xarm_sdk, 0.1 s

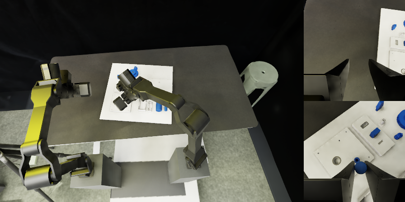R 337 44 79, 39 34 -86, 66 -75 -1, 13. L 330 277 181, 57 0 -82, 1 -100 0, 32. Camera -115 -49 865, 47 -3 -88, -8 -100 0
right.set_servo_cartesian([337.4, 43.7, 78.6, -179.6, -31.2, 41.0])
right.set_gripper_position(129)
left.set_servo_cartesian([329.7, 276.7, 181.3, 180.0, -34.5, 0.3])
left.set_gripper_position(316)

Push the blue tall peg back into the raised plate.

right.set_servo_cartesian([343.5, 31.3, 80.7, -179.4, -30.8, 39.0])
right.set_gripper_position(0)
left.set_servo_cartesian([329.7, 276.7, 181.2, 180.0, -34.5, 0.4])
left.set_gripper_position(314)
